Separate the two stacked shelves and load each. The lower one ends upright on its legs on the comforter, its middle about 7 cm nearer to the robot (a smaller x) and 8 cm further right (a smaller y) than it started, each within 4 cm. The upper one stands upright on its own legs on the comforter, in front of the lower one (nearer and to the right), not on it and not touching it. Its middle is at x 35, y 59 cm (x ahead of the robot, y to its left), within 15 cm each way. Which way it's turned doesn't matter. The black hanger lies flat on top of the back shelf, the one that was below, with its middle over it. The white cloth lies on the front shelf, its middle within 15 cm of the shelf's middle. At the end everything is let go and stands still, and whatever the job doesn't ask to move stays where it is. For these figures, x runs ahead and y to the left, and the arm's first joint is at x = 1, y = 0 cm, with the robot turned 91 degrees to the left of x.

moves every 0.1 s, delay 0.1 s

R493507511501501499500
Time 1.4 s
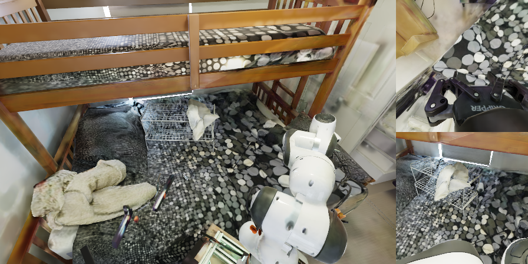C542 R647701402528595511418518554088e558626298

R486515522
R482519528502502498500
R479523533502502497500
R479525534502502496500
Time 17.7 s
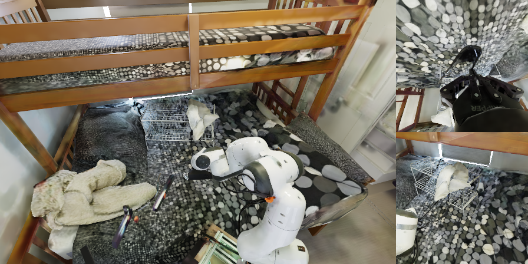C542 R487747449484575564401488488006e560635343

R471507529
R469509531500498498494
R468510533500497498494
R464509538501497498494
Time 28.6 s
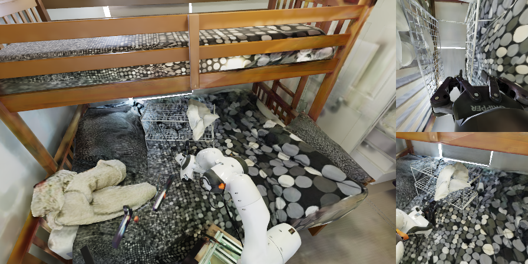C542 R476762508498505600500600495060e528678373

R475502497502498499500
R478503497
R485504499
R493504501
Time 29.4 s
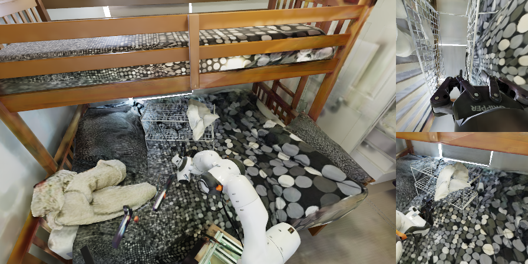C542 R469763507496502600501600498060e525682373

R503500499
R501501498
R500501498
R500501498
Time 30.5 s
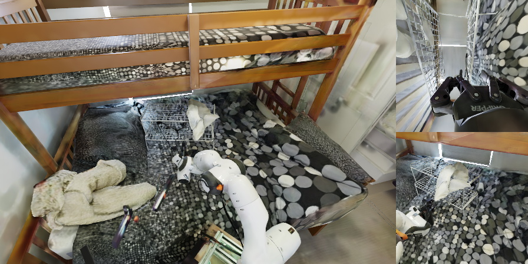C542 R470763507497503600501600497060e526682373

R500504513
R499508524500499500500
R499508528
R497509533
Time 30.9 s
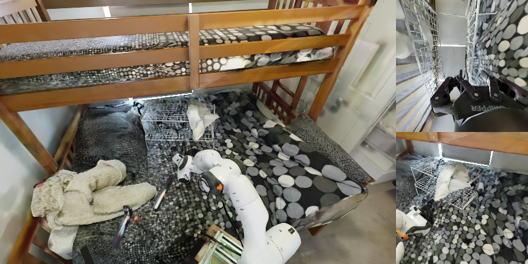C542 R470763509497504600501600496060e526683374

R495510532
R492510531
R492509527
R492508522
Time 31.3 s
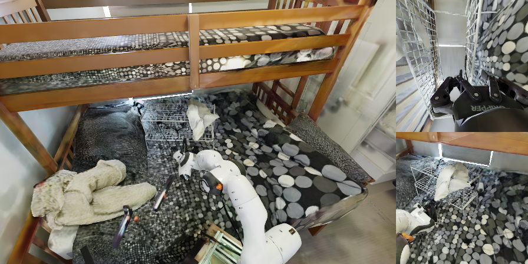C542 R471764516496505600501600495060e527689376

R493507519
R493506517
R494506517
R495506516
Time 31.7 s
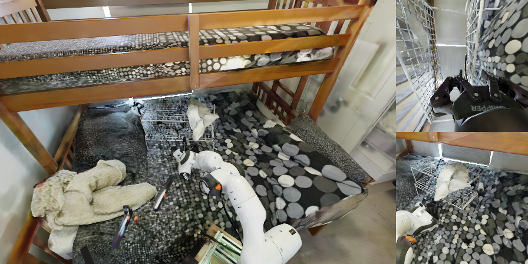C542 R470764521496504600501600496060e528695378

R495506516
R496506513
R496506510501499501460
R496506507501499501460
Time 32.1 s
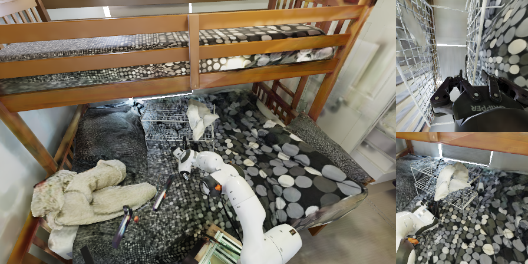C542 R470764524496504600501600496058e528699378

R496506505501499500460
R495505504501499500460
R495505503501499500463
R496504503501500500472
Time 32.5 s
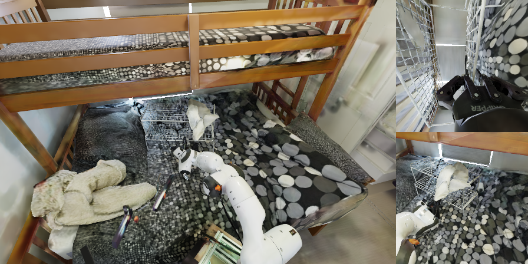C542 R470765524496504600500600496022e528701379

R497502503502500500482
R498501502501500500491
R498502501501500500491
R499502500500499500491
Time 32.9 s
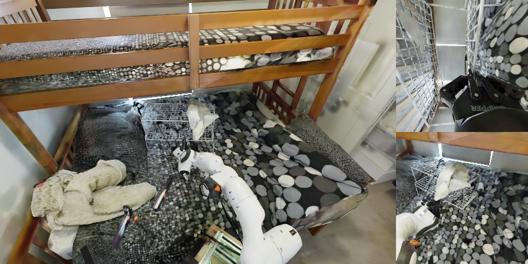C542 R469765525496503600500600497009e528703379

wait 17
R500501494
R501501489
R503501481
R505501472
R507501461
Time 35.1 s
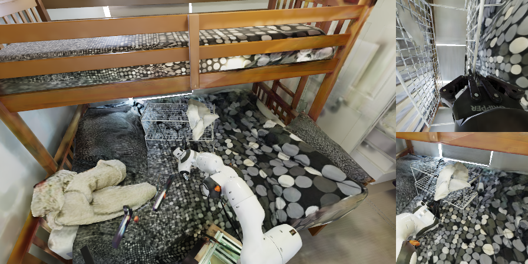C542 R469765525496503600500600497009e528702379

R509501452
R510501446
R512501445
R512500450
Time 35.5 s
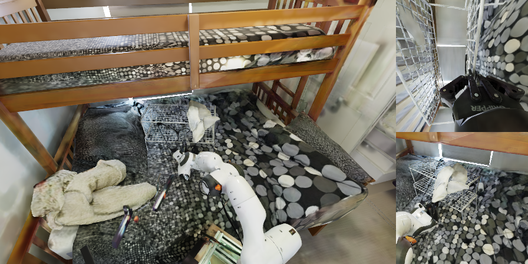C542 R470765518497502600500600498009e527694377

R512500453
R513500457
R513500460
R512500463
